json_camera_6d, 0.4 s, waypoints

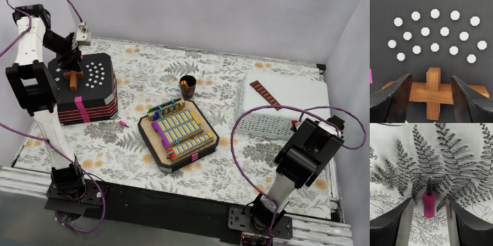R 411 165 1074, -4 39 92, 99 -11 9, 33. L -383 -216 1101, 58 28 77, 17 88 -45, 40. Camera 988, 1 -57 -82
{"right": {"position": [0.411, 0.165, 1.074], "rotation": [-0.140, -0.914, 0.380, 0.989, -0.114, 0.089], "gripper": 0.033}, "left": {"position": [-0.383, -0.216, 1.101], "rotation": [0.798, -0.393, -0.457, 0.172, 0.875, -0.452], "gripper": 0.040}}

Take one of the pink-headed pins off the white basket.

{"right": {"position": [0.410, 0.164, 1.075], "rotation": [-0.145, -0.914, 0.379, 0.989, -0.119, 0.092], "gripper": 0.000}, "left": {"position": [-0.383, -0.216, 1.101], "rotation": [0.798, -0.393, -0.457, 0.172, 0.875, -0.452], "gripper": 0.042}}
